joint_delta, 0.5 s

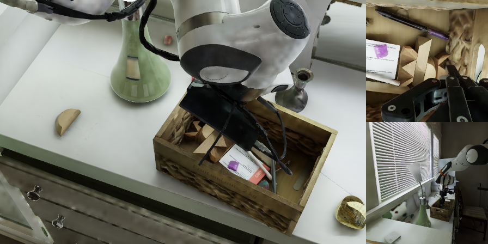R joints -14 24 -16 -108 24 116 -54, 527 -219 109, -7 34 -94, -17 92 34, 1. Camera 78 -532 879, 45 36 -82, 63 -77 0

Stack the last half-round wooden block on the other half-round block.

R504501508448512556497499
